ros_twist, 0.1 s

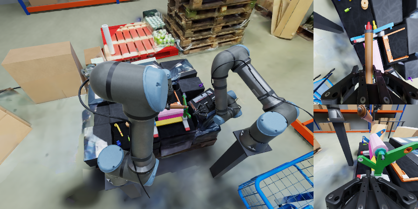R 336 -181 134, 0 87 -50, 100 1 0, 0. L 350 32 273, 0 -12 -99, 96 -28 3, 24. Camera -264 245 1146, 59 -12 -79, -22 -98 -1

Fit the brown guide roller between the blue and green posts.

right_twist: {linear: {x: 0.000, y: 0.000, z: 0.000}, angular: {x: 0.00, y: 0.00, z: 0.00}}
right_gripper: {position: 0.000}
left_twist: {linear: {x: -0.043, y: -0.041, z: -0.031}, angular: {x: -0.01, y: 0.04, z: 0.57}}
left_gripper: {position: 0.000}
